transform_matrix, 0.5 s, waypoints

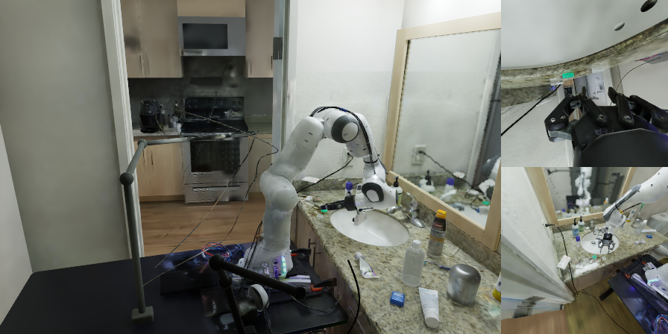R 351 256 58, -63 69 -36, -77 -61 17, 56. Camera -408 -1120 744, 25 92 -30, 97 -26 0
matrix: 0.105 -0.771 -0.628 0.351 -0.385 -0.614 0.689 0.256 -0.917 0.169 -0.362 0.058; gripper: 0.056

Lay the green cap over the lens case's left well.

matrix: -0.021 -0.879 -0.475 0.350 -0.781 -0.282 0.557 0.276 -0.624 0.383 -0.681 0.085; gripper: 0.046
